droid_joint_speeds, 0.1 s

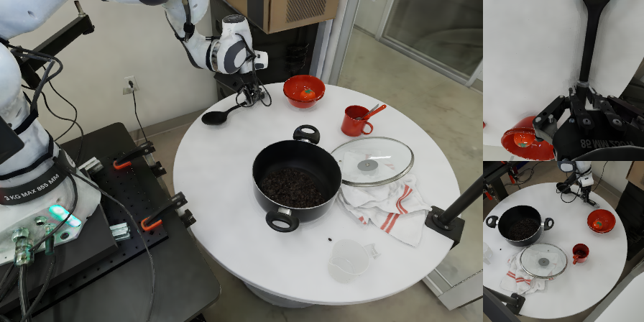R joints 27 73 -5 -76 1 160 18, 678 276 24, 20 2 -98, -12 99 -1, 27. Camera 141 -474 690, 36 56 -75, 82 -56 -3

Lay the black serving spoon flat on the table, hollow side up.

[0.00, 0.00, 0.01, -0.02, 0.04, 0.03, -0.04, 0.50]
